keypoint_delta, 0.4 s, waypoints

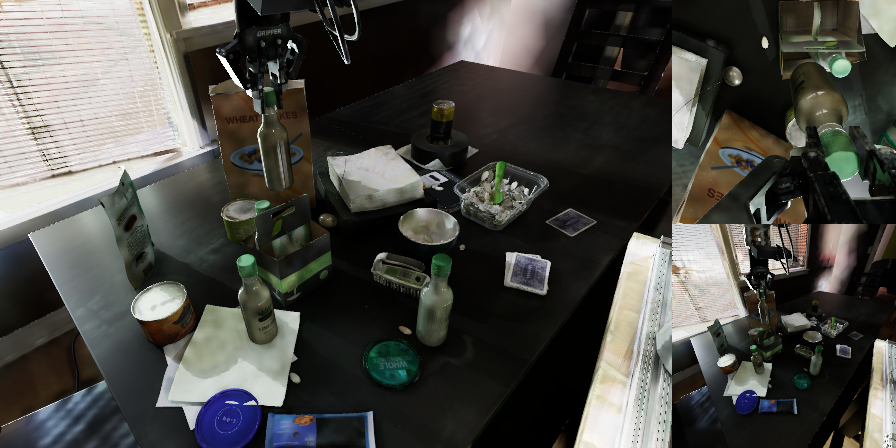R -112 215 596, -9 99 6, -77 -3 -64, 27. Camera 540, -3 60 80, 100 5 0

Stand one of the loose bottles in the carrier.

R511623490478499490518501524
